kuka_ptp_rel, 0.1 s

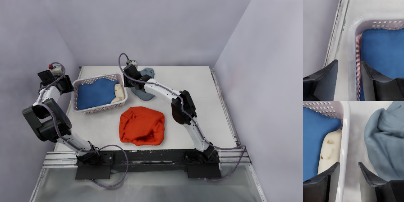R joints 47 135 120 -22 13 27, 456 139 145, 70 42 -57, 33 -91 -25, 30. L joints 31 99 70 -12 14 10, 416 516 140, 75 17 -64, 23 -97 2, 38. Camera -124 5 858, 52 -3 -85, -2 -100 2

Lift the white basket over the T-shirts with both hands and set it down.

R: GRIP(29.4)
L: PTP_REL {A1 0.01, A2 -0.09, A3 -0.07, A4 0.03, A5 0.00, A6 0.01}
L: GRIP(38.0)
